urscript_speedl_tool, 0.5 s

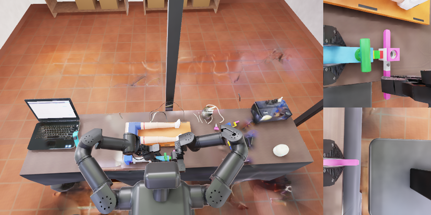R 101 1303 319, 1 98 -18, -100 -1 -7, 12. L -15 1316 376, 50 86 2, 5 -1 -100, 30. Camera 1339, 0 84 54, 100 0 0

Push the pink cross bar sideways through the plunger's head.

speedl(in_tool([-0.016, 0.000, -0.001, 0.00, 0.00, 0.00]), a=5) # right
rq_move(254) # right
speedl(in_tool([0.000, 0.000, 0.000, 0.00, 0.00, 0.00]), a=5) # left
rq_move(211) # left
